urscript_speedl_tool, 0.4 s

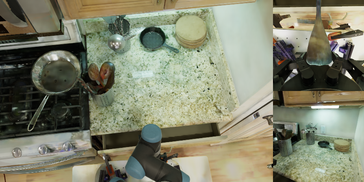R 68 1154 99, 4 94 -33, 99 0 12, 70. Camera 1227, 0 93 38, 100 0 0

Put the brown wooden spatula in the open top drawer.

speedl(in_tool([0.185, 0.001, 0.066, 0.00, 0.28, 0.00]), a=5)
rq_move(165)
